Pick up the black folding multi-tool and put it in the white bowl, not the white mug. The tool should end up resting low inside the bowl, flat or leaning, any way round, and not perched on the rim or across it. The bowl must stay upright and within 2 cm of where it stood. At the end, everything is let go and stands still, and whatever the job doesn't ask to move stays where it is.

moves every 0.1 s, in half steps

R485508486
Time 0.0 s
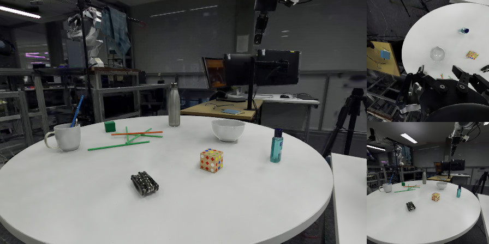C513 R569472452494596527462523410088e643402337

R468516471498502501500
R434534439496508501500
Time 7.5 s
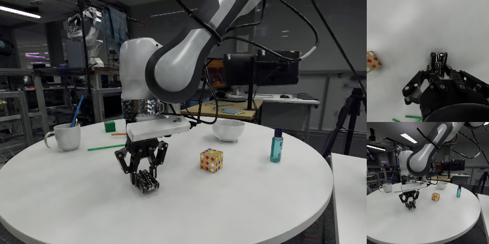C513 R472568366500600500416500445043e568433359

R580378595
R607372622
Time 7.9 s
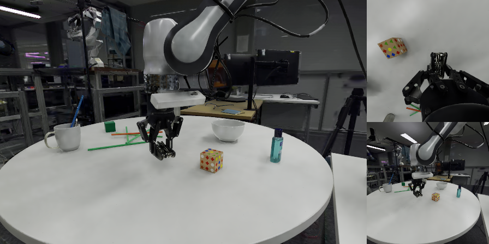C513 R482554384499600502416500446043e579422362

R644420634495496496490
R640430629495496496490
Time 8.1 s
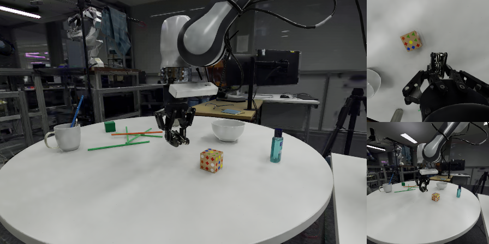C513 R494548400499600503416501446043e587417364

R636440628493496498490
R631444627493496498490
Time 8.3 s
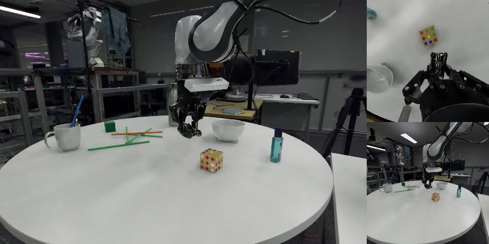C513 R504545411500600503415502447043e592414366

R628450629493494500490
R624454632493494500490
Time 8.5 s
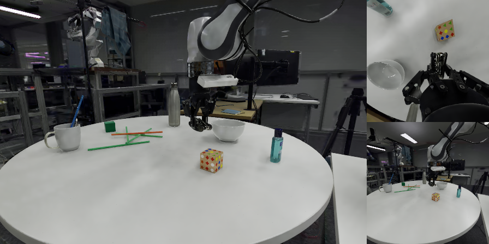C513 R514543423500600503415502447043e596412367

R622460631493494500490
R620464632493496500490
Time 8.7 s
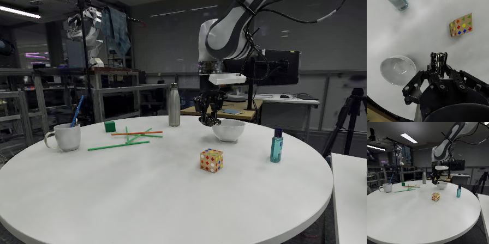C513 R524542435501600503416502447043e600411369

R614470632494496502490
R610476632492494503490
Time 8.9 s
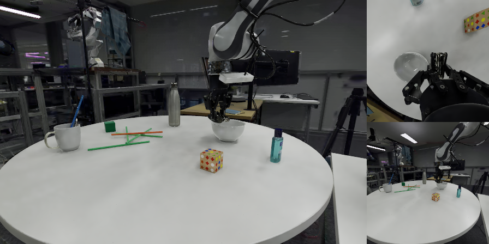C513 R535542446501600503415503447043e602411372

R593480620492494503490
R574484612492494503490
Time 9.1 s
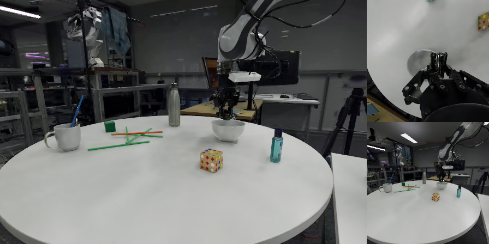C513 R545541455501600503415503447043e604411374

R544488585492494503490
R520494563492494503490
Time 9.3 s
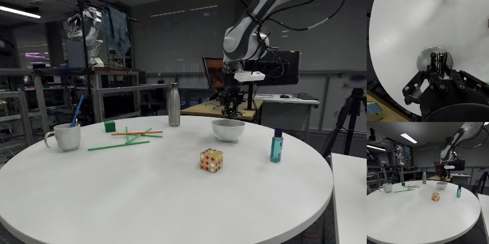C513 R550541462501600503415503447043e605412376

R497494535492494503490
R484492519492494503490
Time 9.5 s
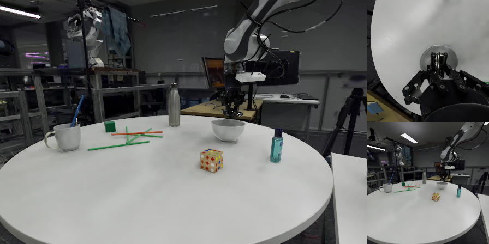C513 R552542464501600503416503446043e605413378

R479488508492496503490
R479486506492496503490
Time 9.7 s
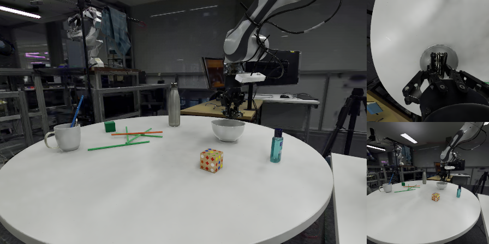C513 R552542465502600503416503446043e605413378

R481486504492496503490
R481486504492496503490
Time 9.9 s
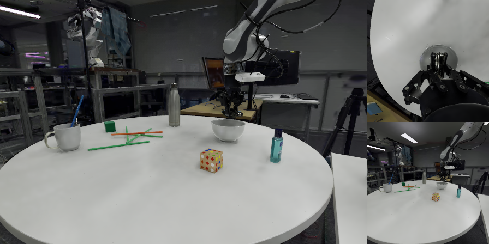C513 R551542465501600502416502446043e605413378

R484488505494496502490
R488492504
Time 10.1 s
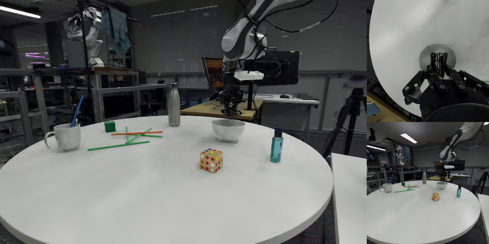C513 R550540465501600501416501445043e605413379

R493498500
hold
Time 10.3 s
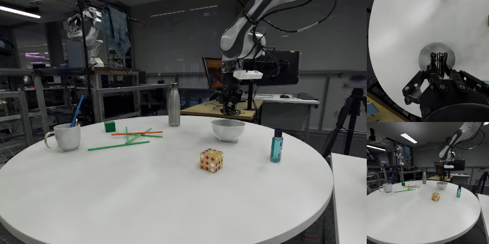C513 R549540465501600500417500445043e604414379

hold
hold
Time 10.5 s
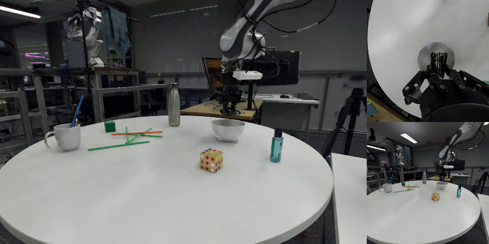C513 R549540465501600500417500444043e604414379

hold
hold
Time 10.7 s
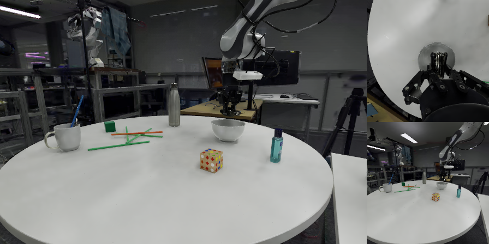C513 R549540465501600500417500445043e604414379

hold
hold
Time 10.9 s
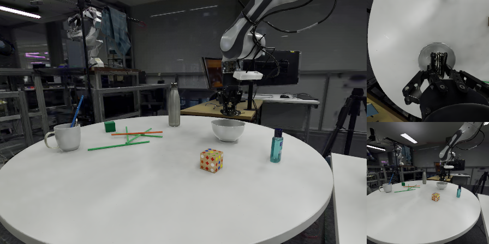C513 R549540465501600499417500445043e604414379

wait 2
R500516500
R498532501
R498566501
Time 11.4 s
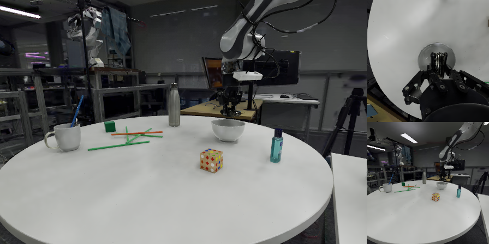C513 R549542465501600499417500445043e604415380

R496596505
R495610506
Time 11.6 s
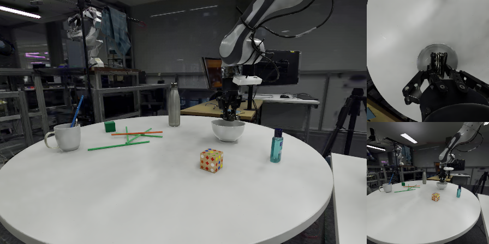C513 R549545465501600499417500445043e603416382

R495612506
R495592506
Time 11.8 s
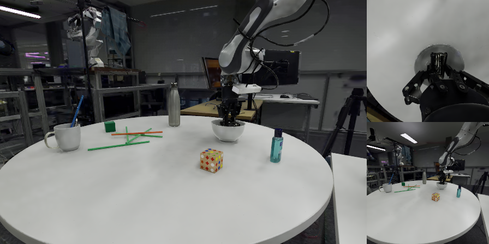C513 R549556465502600498417500445043e600420386

R496570508
R494548509
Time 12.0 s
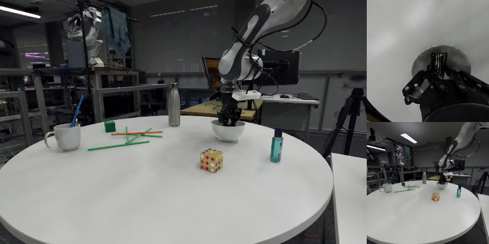C513 R550560464502600498417501445043e598422388

R493534510
R493522510
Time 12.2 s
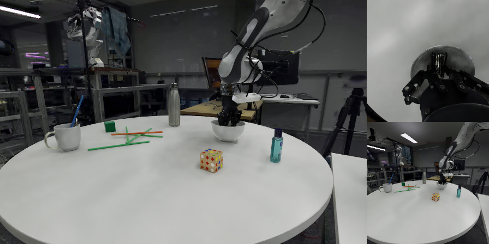C513 R550563464502600498417501445043e597423389

R493514510
R493508510
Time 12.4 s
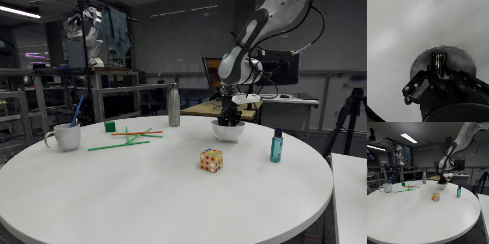C513 R550564464502600498417501445043e597424389

R493506510
R494506509
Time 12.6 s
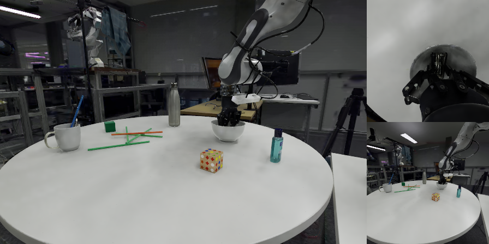C513 R549564465501600499417500445043e597424389

R495506506
R498506504
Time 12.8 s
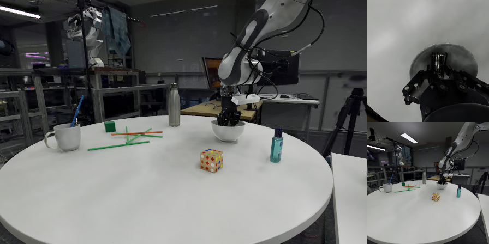C513 R549564465501600499417500445043e597424389

R500504503
hold
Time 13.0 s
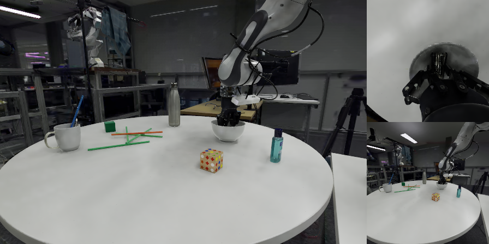C513 R549565466501600500417500445043e597424390

hold
R500498500500500500514
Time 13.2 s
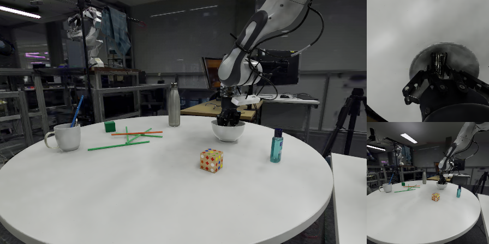C513 R549565466501600500417500445043e597424390

R500498500500500500514
R499500498498500501514
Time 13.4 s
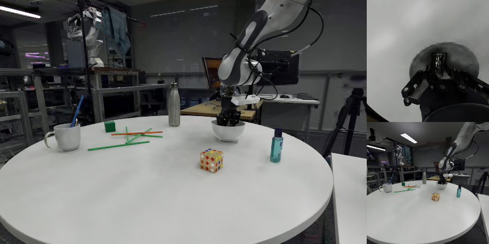C513 R548565466500600500417500445053e597424390

R500500497498500501508
R504502495
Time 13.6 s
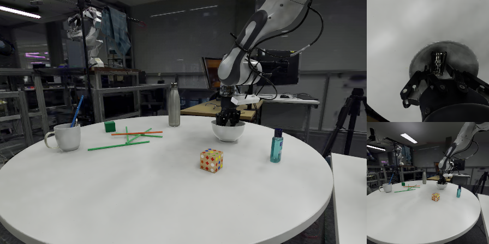C513 R548564466500600500417500445057e597424390

R504502495
R504502495
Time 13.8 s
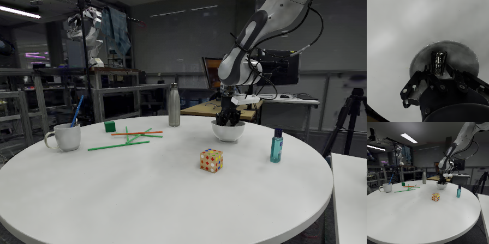C513 R548564466500600500417500445057e597424390

R502502493
R502502493
R504502495
R504502495
R504490495
R503476498
R503444498
R503414498
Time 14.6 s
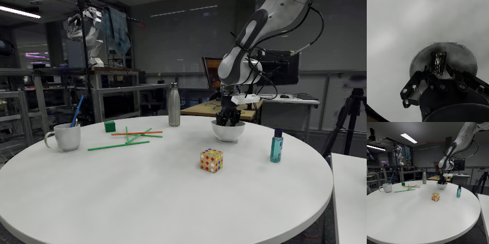C513 R548563466500600499417499445057e598423389

R503376498
R505352496
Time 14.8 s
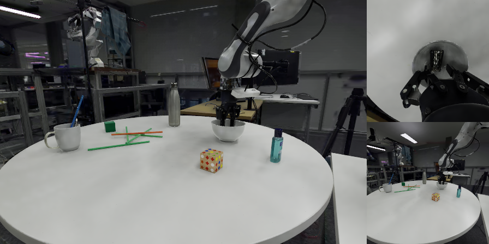C513 R548558466499600499417499445057e599421387

R506352495
R509362496
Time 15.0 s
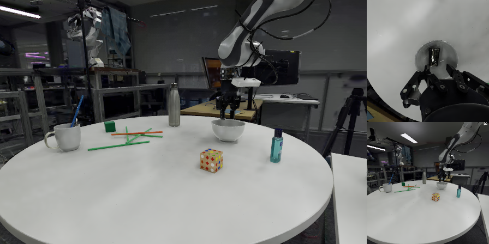C513 R547547466499600499417498444057e602417383

R510396497
R513424500
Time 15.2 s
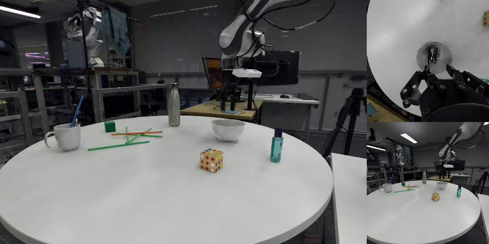C513 R547536465498600499417498444057e605413379

R512458503
R511478504
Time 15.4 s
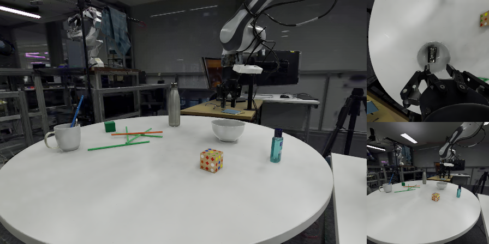C513 R547534465498600499417497444057e606412377

R511488504
R509492506
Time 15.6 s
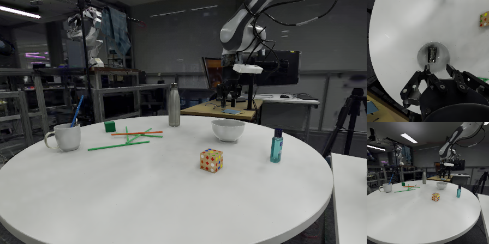C513 R548534465498600499417497444057e606412377

R509490506
R508490507
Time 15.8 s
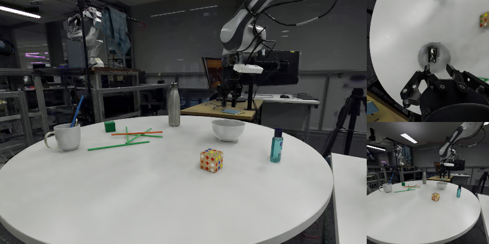C513 R548534465498600498417498445057e606412377

R505492506
R501494502
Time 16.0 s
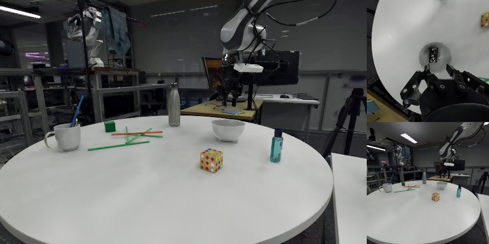C513 R549533466499600499417499444057e606412377

R499496498
hold
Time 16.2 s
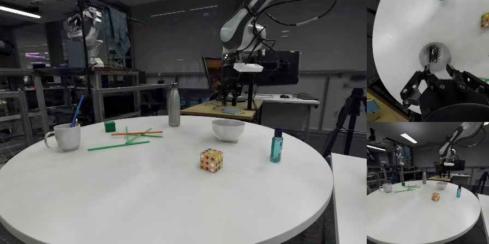C513 R549533466500600499417499444057e606412377

hold
hold
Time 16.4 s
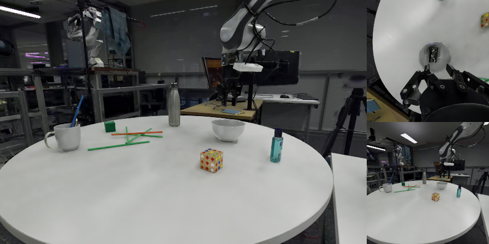C513 R548532466500600499417499444057e606412377

hold
hold
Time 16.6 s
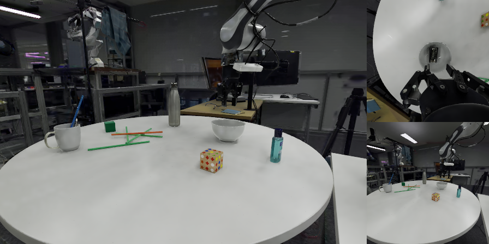C513 R549532466500600499417500445057e606412377

hold
hold
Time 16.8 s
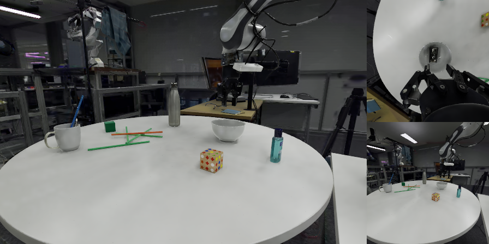C513 R549532466500600499417500445057e606412377

hold
hold
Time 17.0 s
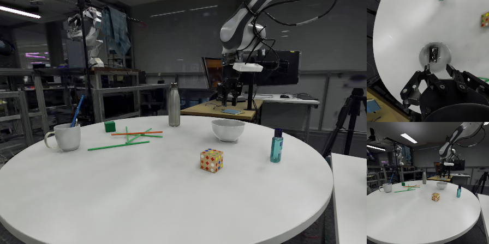C513 R549532466500600499417500445057e606412377

hold
hold
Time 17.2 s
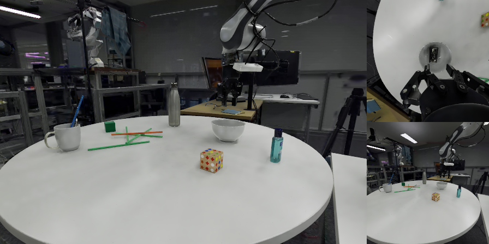C513 R549532466500600499417500445057e606412377

hold
hold
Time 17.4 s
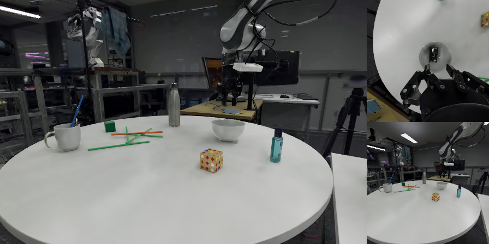C513 R549532466500600499417500445057e606412377

hold
hold
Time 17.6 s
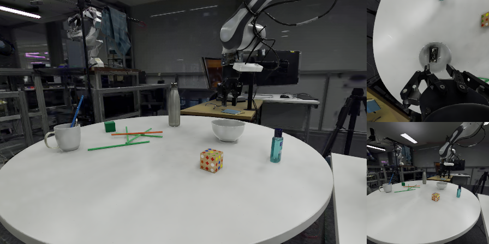C513 R549532466500600499417500445057e606412377

done
